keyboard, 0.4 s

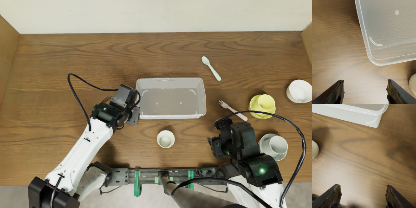R 226 752 111, -24 87 43, 95 11 30, 45. L -106 765 212, 12 95 30, 98 -7 -16, 45. Camera 922, 0 95 32, 100 0 0

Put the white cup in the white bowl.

R> a84 f1 w14 i2 q20 L> a32 r3 w21 q7
